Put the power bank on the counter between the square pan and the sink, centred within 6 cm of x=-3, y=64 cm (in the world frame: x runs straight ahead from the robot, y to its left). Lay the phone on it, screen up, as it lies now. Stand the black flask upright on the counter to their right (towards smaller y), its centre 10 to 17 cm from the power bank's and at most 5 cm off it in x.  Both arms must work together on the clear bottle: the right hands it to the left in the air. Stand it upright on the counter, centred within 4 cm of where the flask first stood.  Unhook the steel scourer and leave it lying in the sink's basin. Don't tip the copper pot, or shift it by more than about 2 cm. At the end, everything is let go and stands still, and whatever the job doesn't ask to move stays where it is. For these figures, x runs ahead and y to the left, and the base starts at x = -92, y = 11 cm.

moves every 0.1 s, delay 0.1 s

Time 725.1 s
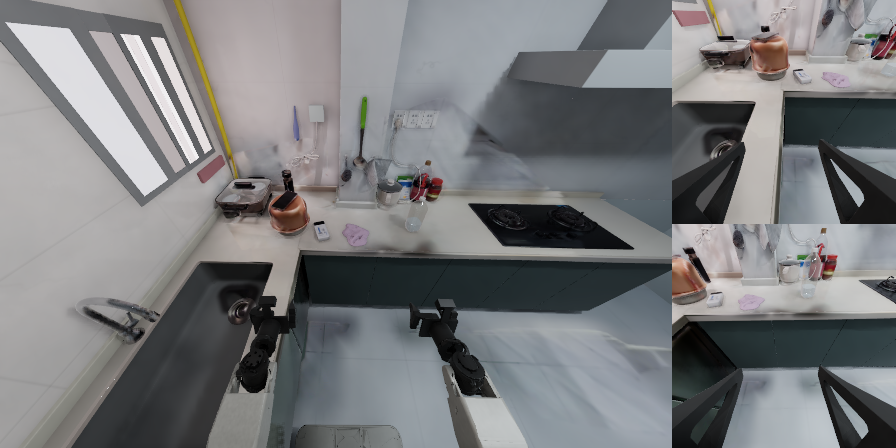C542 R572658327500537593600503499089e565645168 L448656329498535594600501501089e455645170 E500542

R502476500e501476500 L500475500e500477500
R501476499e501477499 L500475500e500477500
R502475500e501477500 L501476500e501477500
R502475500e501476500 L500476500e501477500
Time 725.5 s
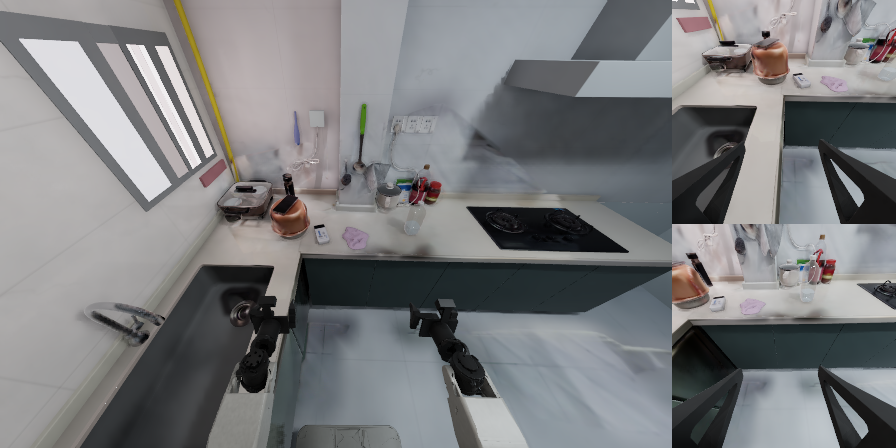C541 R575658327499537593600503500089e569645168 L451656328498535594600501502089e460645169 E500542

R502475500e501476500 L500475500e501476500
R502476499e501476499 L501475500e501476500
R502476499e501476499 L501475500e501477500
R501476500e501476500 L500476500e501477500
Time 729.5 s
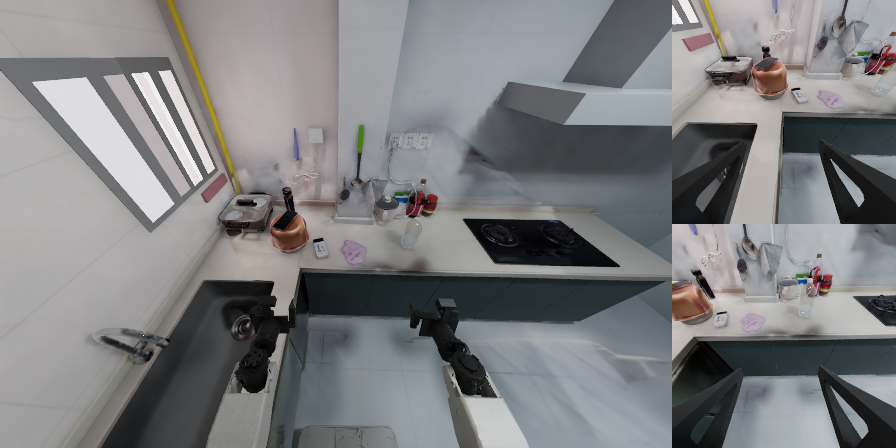C542 R577660324500537593600503499089e569647165 L453658326498535594600501502089e460648167 E500542

L500498500 B520495499
L500498500 B520495500
R500498500 L500498500 B519495500
L500498500 B519495500
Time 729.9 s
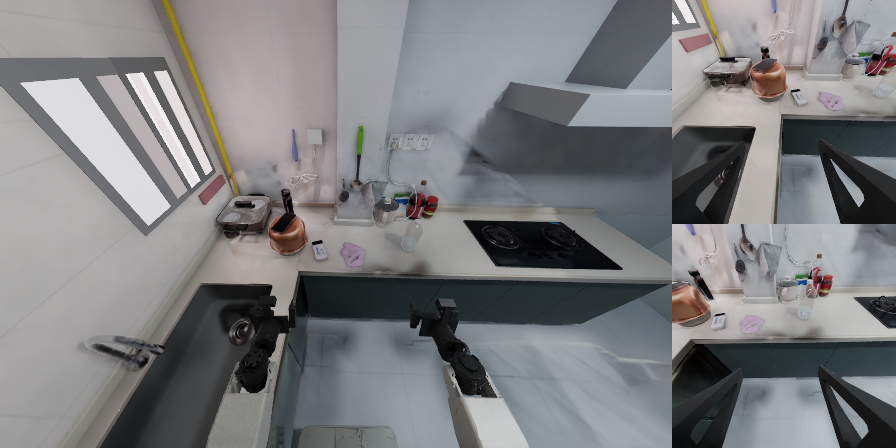C542 R578659326500537593600503499089e571646167 L454657328498535594600501502089e461647168 E500542

R500498500 L500498500 B519495499
L500498500 B519495499
R500498500 L500498501 B519495499
L500498500 B520495500
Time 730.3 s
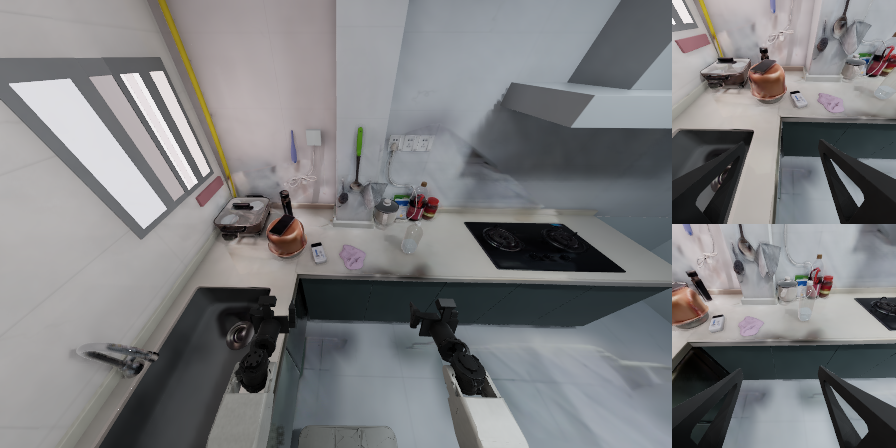C542 R577659327499537593600503500089e570646168 L453657328498535594600501502089e461647169 E500542

R500498500 B520495500
B520495499
R500498500 L500498501 B520495500
R500498500 L500498501 B519495500
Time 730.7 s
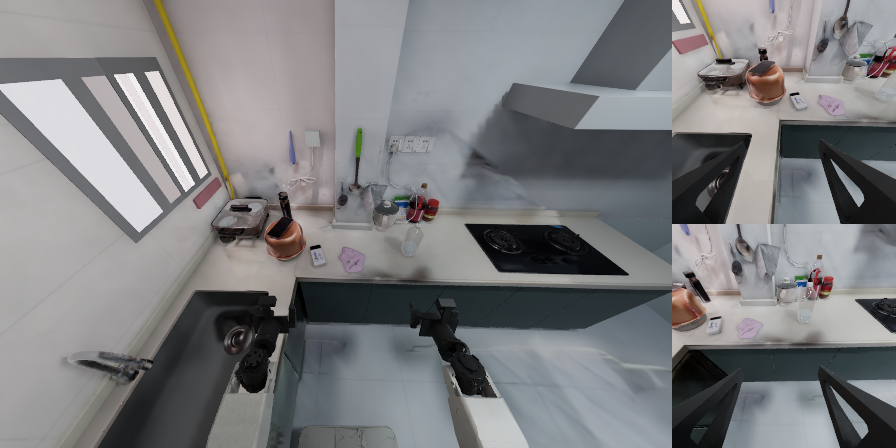C541 R573658329500537593600503498089e565645170 L450656331499535594600501501089e456646172 E500542

R500498500 B519495499
R500498500 B519495499
B519495500
L500498500 B519495500
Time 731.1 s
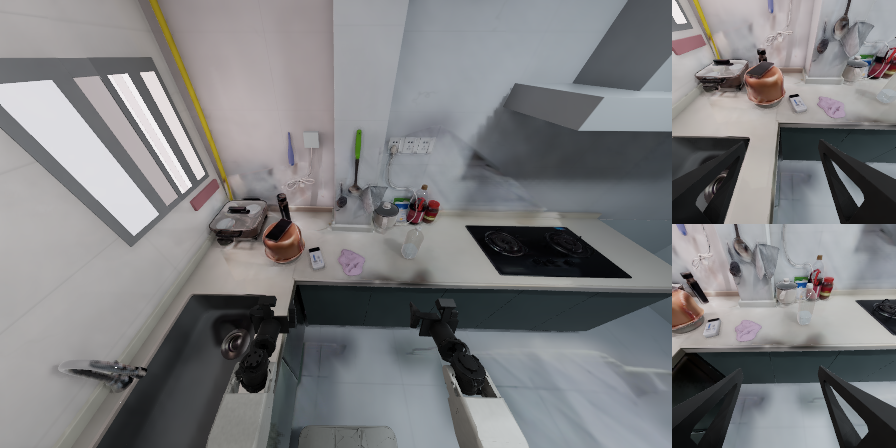C542 R577659326500537593600503499089e569647167 L453658329498535594600501501089e460647169 E500542

R500498500 B519495500
R500498500 B520495499
R500498500 B520495499
B520495499
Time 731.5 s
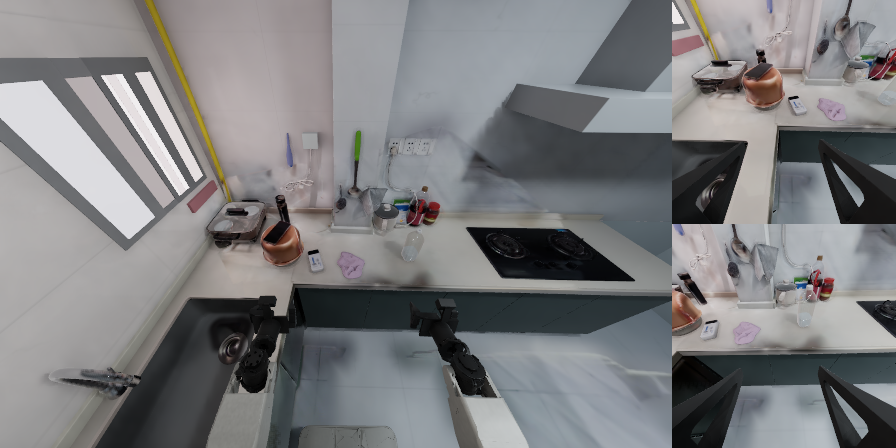C541 R576658326499537593600503499089e570645167 L453656327498535594600501502089e460646168 E500542

B520495500
R500498500 B519495500
R500498500 B519495500
R500498500 B519495500
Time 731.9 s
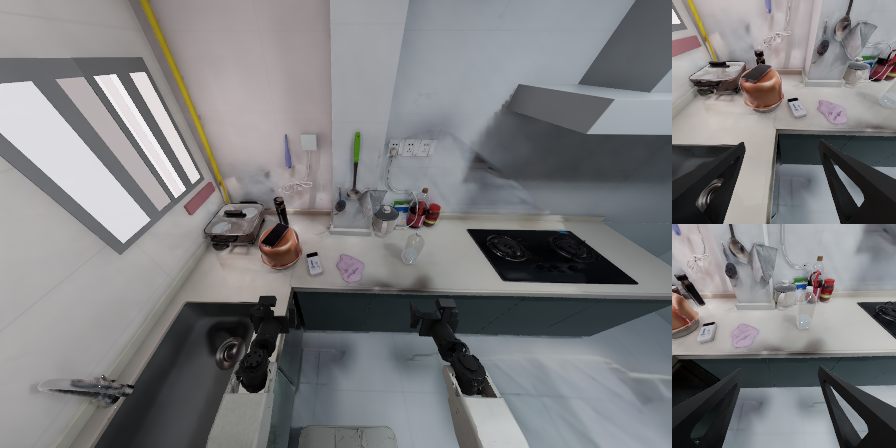C542 R579660326500537593600503499089e571647167 L455658328499535594600501501089e461648169 E500542

R500498500 B519495499
R500498500 L500498500 B519495499
R500498500 L500498500 B519495499
R500498500 B520495500
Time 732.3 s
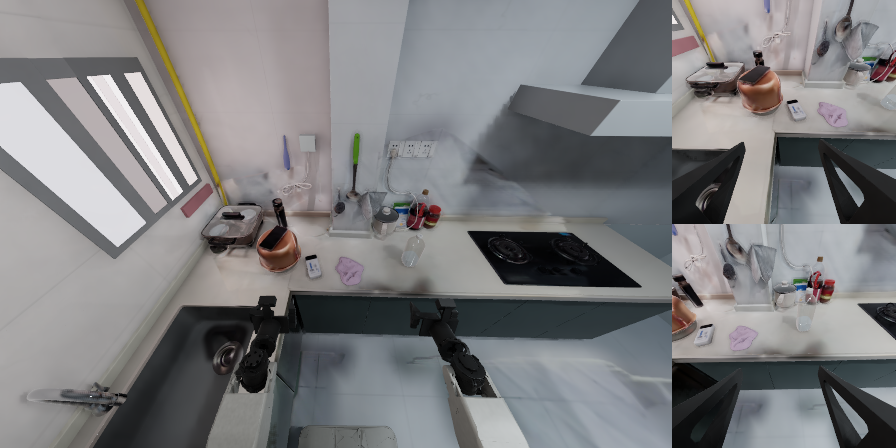C542 R579659327499537593600503500089e572647168 L455658328498535594600501502089e463647169 E500542

R500498500 B520495500
R500498500 L500498500 B520495500
R500498500 B520495500
R500498500 L500498500 B519495499
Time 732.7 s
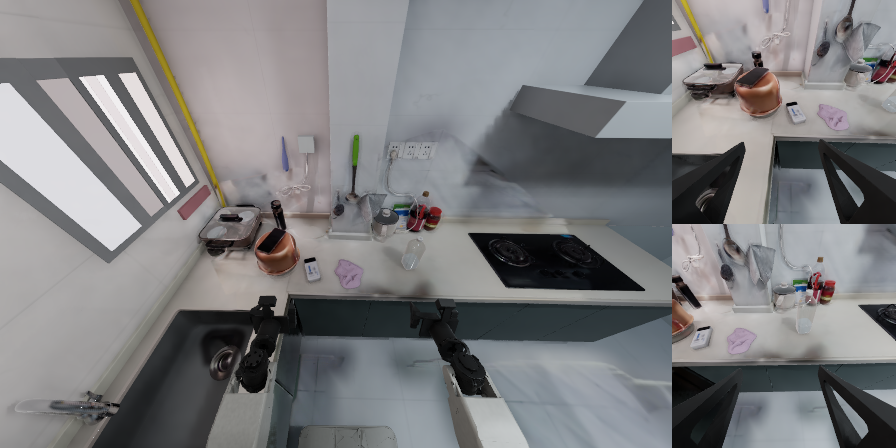C543 R573660325500537593600503499089e566647166 L449658328498535594600501501089e456648168 E500542

R500498500 B519495499
R500498500 L500498500 B519495499
R500498500 B519495500
B519495500
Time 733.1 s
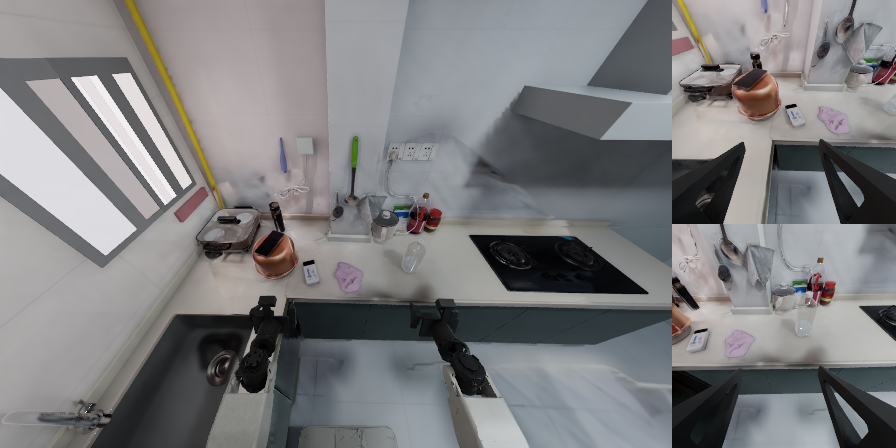C542 R573658325499537593600503500089e568646166 L449657326497535594600501503089e458646166 E500542

R500498500 L500498500 B520495500
B520495499
R500498500 L500498500 B520495499
R500498500 L500498500 B520495499
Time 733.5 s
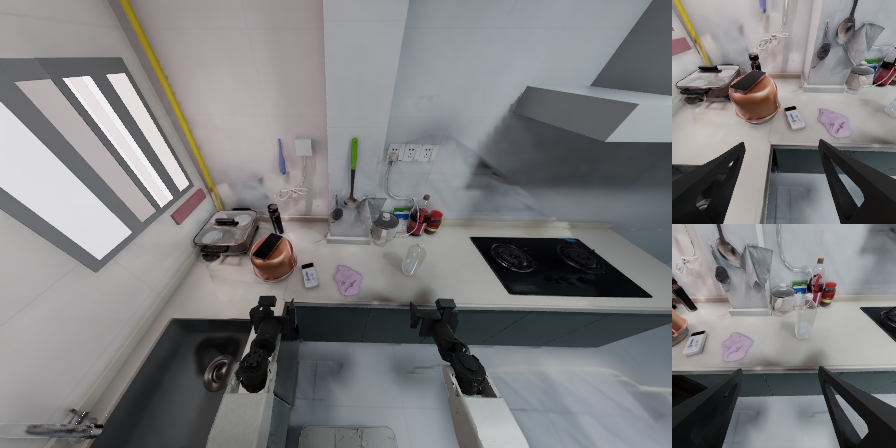C542 R575658325501537593600503498089e567645166 L452656328499535594600501500089e457646168 E500542

L500498500 B519495500
R500498500 L500498500 B519495500
R500498500 B519495499
R500498500 L500498500 B519495500
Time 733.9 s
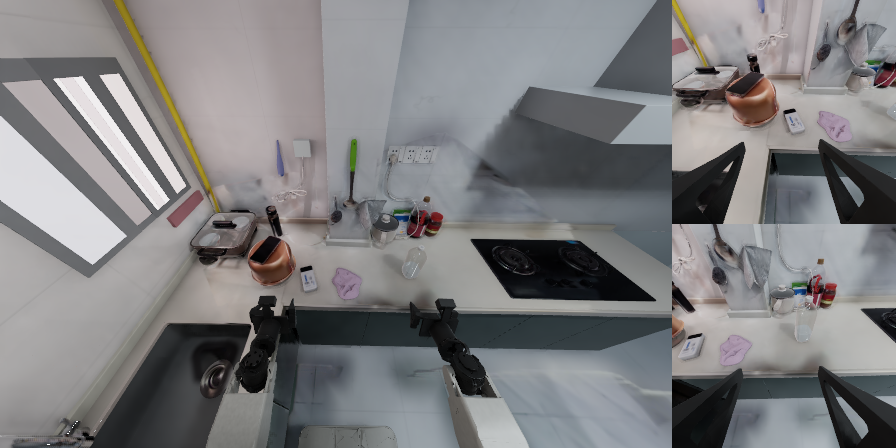C542 R574659324500537593600503499089e566647165 L450658327498535594600501501089e457647167 E500542

L500498500 B519495500
R500498500 L500498500 B519495499
R500498500 B519496499
R500498500 L500498500 B520496499
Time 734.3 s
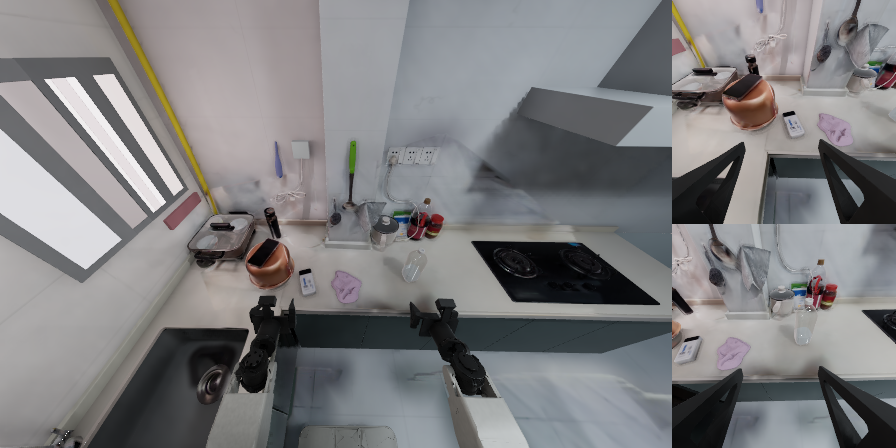C542 R578659328499537593600503500089e572646169 L454657329497535594600501502089e462647169 E500542

R500498500 L500498500 B520495500
R500498500 L500498500 B520495500
R500498500 L500498500 B520495500
L500498500 B519495499
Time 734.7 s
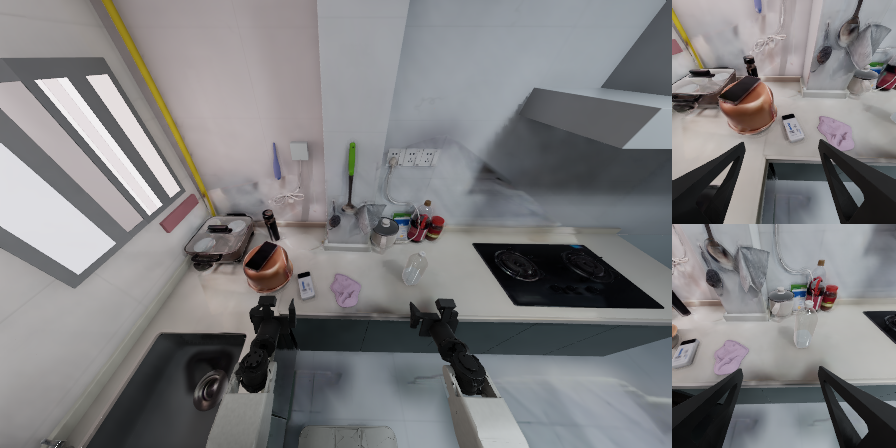C542 R575659325500537593600503499089e568646166 L451657327499535594600501501089e458647168 E500542

R500498500 L500498500 B519495499
L500498500 B519495500
R500498500 L500498500 B519495500
R500498500 L500498500 B520495499
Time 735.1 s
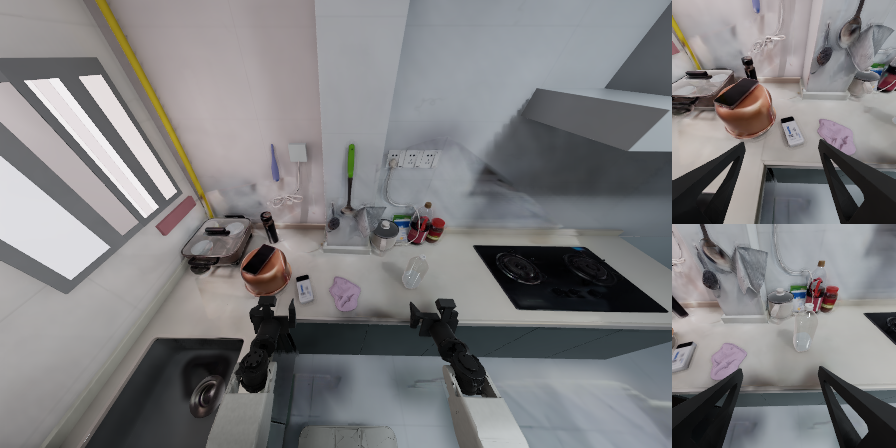C543 R574660326500537593600503498089e565648167 L450659329499535594600501501089e456648170 E500542

L500498500 B520495499
L500498500 B520495500
R500498500 B520495500
R500498500 L500498500 B519495500
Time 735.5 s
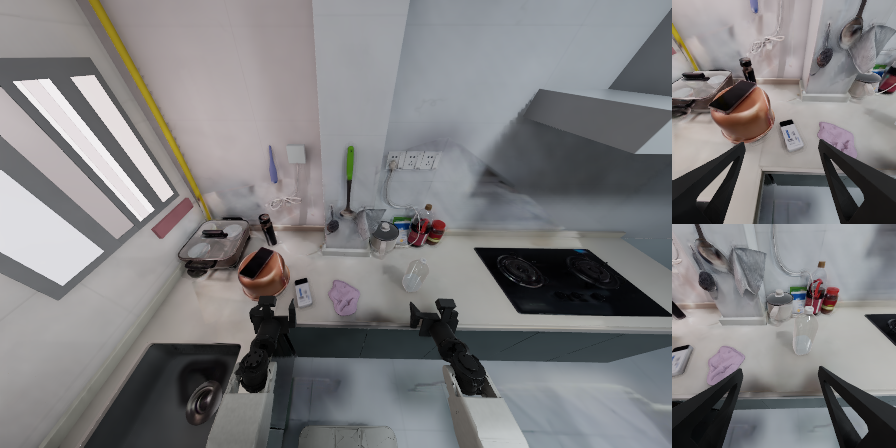C541 R575658326501537593600503498089e567645167 L451656329499535594600501501089e457646170 E500542

L500498500 B519495500
R500498500 L500498500 B519495499
L500498500 B519495499
R500498501 L500498500 B519495500
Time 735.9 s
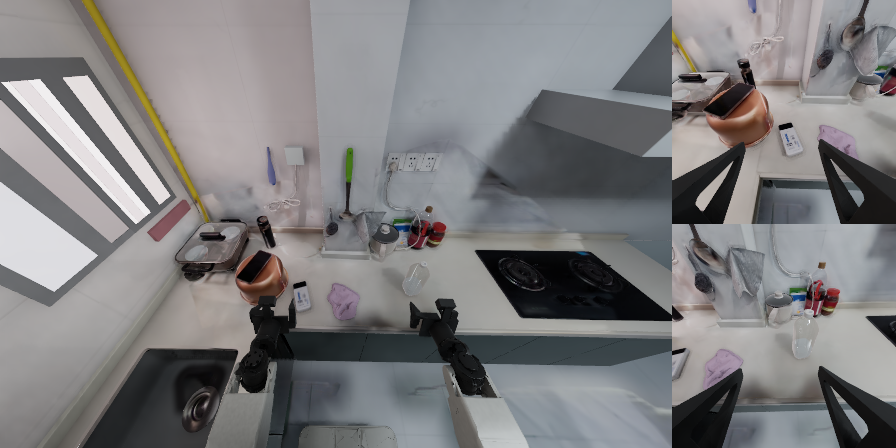C542 R577657328499537593600503499089e570645169 L453655330498535594600501502089e460645171 E500542

R500498500 B520495500
L500498500 B520495500
R500498500 L500498500 B520495500
L500498500 B520495499
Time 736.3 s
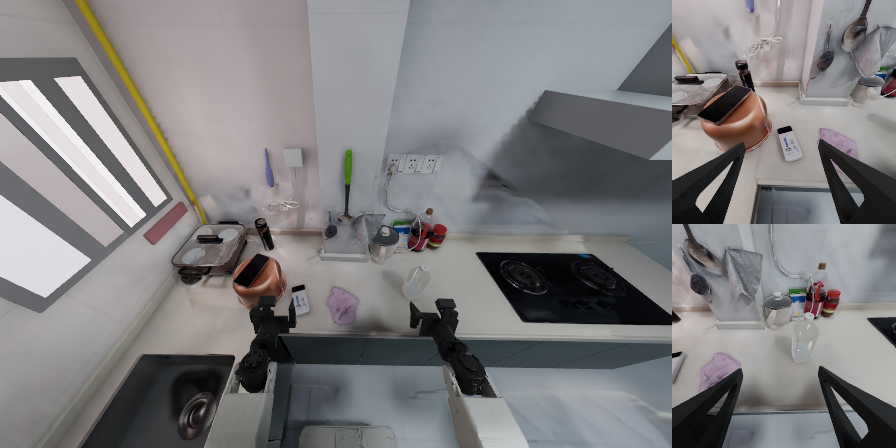C542 R575659324500537593600503498089e568647165 L452658327499535594600501501089e458647167 E500542

R500498500 B519495499
B519495499
B519495499
R500498500 B519495500
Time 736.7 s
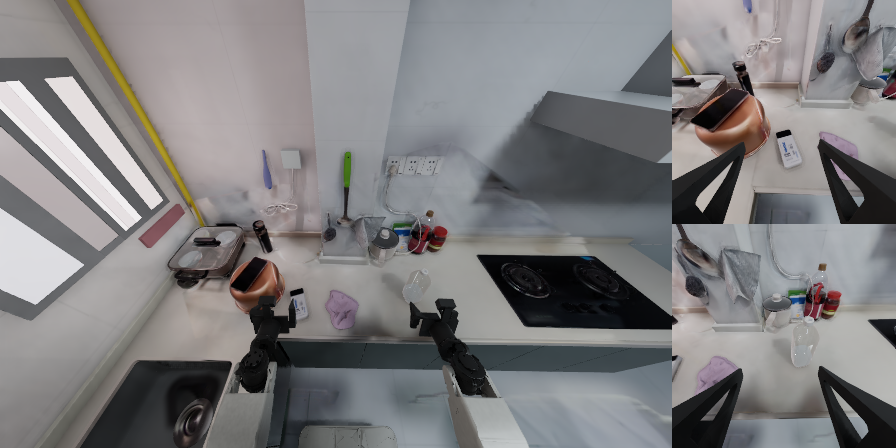C543 R577661326500537593600503499089e569648167 L453659328499535594600501501089e460649169 E500542

B519495500
R500498500 L500498500 B519495500
R500498500 L500498500 B519495500
L500498500 B520495499
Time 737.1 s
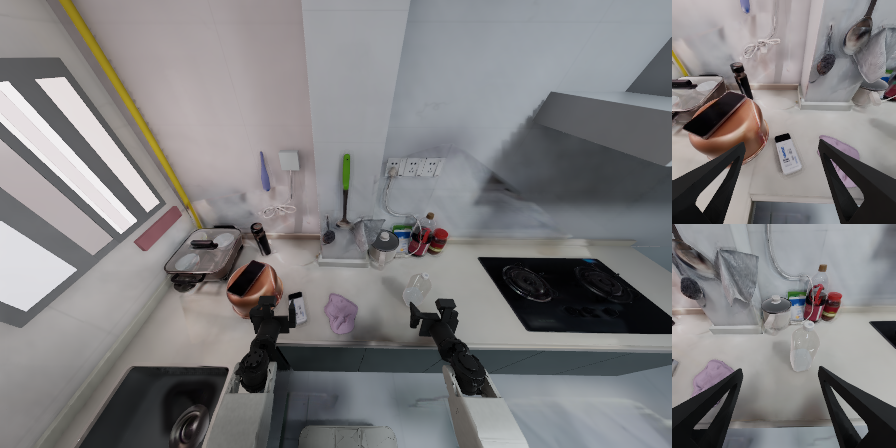C542 R577658325500537593600503499089e570645166 L453656327498535594600501502089e461646167 E500542

L500498500 B520495499
L500498500 B520495500
R500498500 L500498500 B520495499
R500498500 B519495499
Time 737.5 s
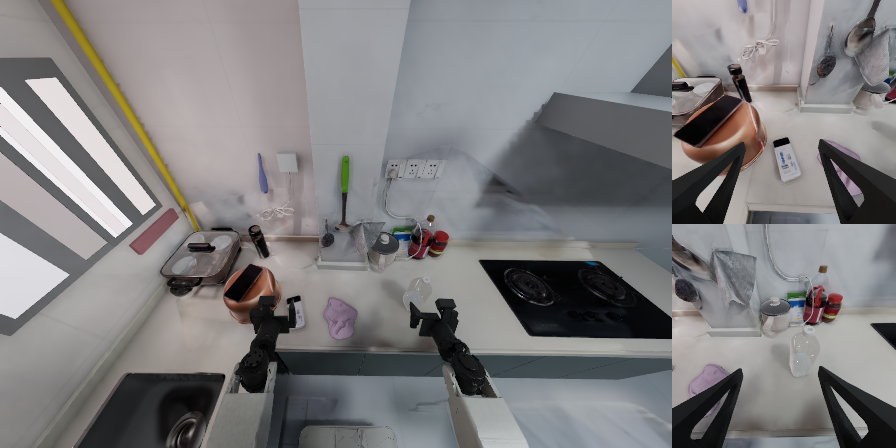C542 R576657331499537593600503500089e569644172 L452655332498535594600501502089e460645173 E500542

B519495500
R500498500 L500498500 B519495500
B519495499
L500498500 B519495499
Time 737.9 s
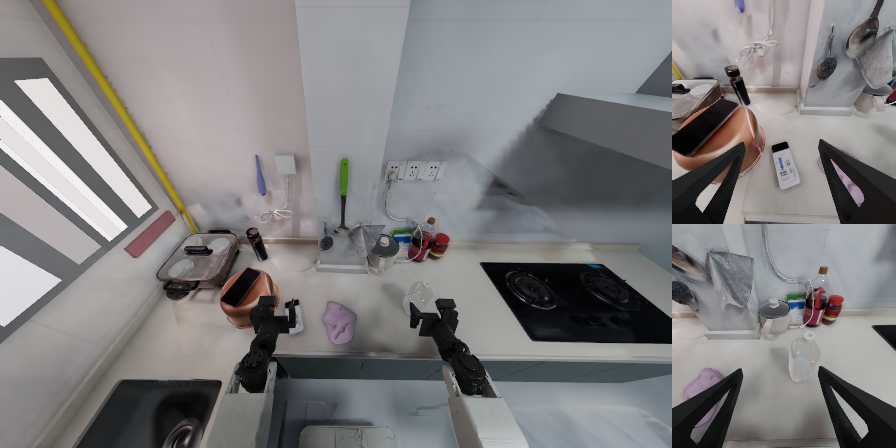C540 R575656329500537593600503499089e568643170 L452654332499535594600501501089e458644172 E500542

L500498500 B520495500
B520496500
R500498501 L500498500 B520496500
R500498500 L500498500 B520495499
